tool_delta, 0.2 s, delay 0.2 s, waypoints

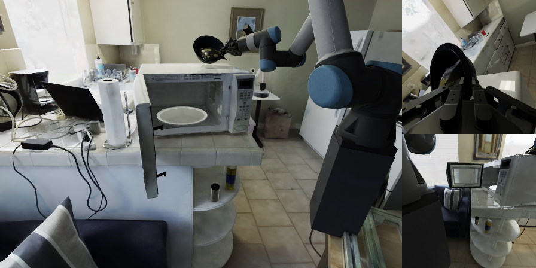R 132 52 1238, -74 29 60, 64 58 51, 12. Camera 1028, 1 42 91, 100 -3 0

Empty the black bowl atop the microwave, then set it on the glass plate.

R488498490510521484488
